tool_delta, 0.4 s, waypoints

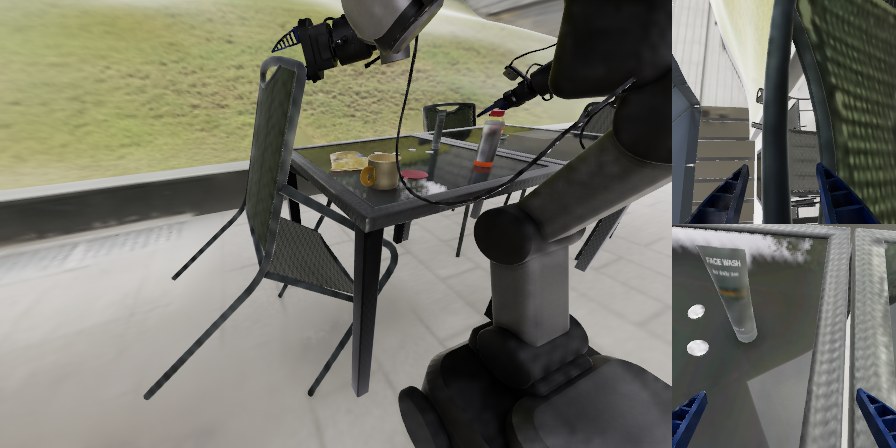R 593 104 1032, -51 58 64, 79 3 61, 102. L -139 -58 719, -94 19 27, 23 97 10, 46. Camera 249, -1 49 87, 100 2 0

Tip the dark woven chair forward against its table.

L500498484500502500501
